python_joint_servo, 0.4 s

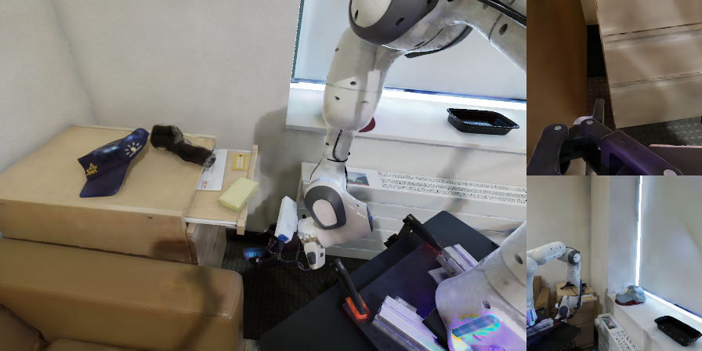R joints -8 69 8 -121 137 127 -13, 438 156 -172, 53 59 -60, 70 -71 -8, 89. Camera 61 409 485, 63 -45 -63, -53 -84 6
arm.servo_j([-0.141, 1.200, 0.147, -2.116, 2.388, 2.214, -0.219])
arm.gripper.move(0.089)

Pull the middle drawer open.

arm.servo_j([-0.082, 1.424, 0.174, -1.865, 2.473, 2.213, -0.226])
